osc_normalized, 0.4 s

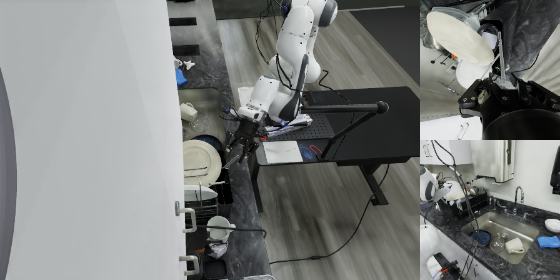R 366 502 232, 44 61 -66, -88 17 -44, 55. Camera 498 1080 1069, -4 -63 -78, -100 6 0

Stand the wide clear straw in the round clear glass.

[-0.004, 0.001, 0.001, 0.000, 0.000, 0.000, -0.26]
